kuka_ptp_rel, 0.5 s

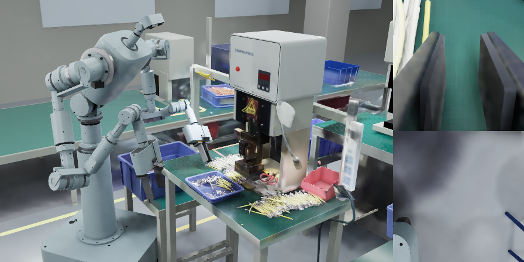R joints 153 -67 -82 -119 27 129 5, 378 -422 113, 24 -2 -97, 0 -100 2, 88. L joints 44 91 -43 -109 1 68 -29, 420 55 44, 53 -48 -70, -41 -87 28, 17. Camera 1000 -1674 853, -32 88 -34, 94 34 0

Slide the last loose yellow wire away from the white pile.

R: GRIP(86.9)
L: PTP_REL {A1 -5.13, A2 -4.16, A3 -11.37, A4 4.44, A5 -31.35, A6 -0.37, A7 4.78}
L: GRIP(17.2)
